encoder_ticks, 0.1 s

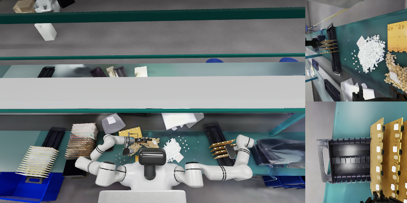R joints 2 53 -92 -58 -107 -76 49, 202 -663 118, 5 -24 -97, 98 20 0, 7. L joints -14 -86 103 121 96 64 -45, 266 34 191, 19 -77 -60, 3 62 -78, 63. Camera -126 -41 1346, 55 3 -83, 2 -100 -3
2069,2649,1005,1385,830,1178,2602,7,1892,1073,3221,3424,3141,2772,1533,63

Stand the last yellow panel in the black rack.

2067,2649,1005,1381,830,1178,2604,22,1892,1073,3221,3424,3141,2772,1533,64
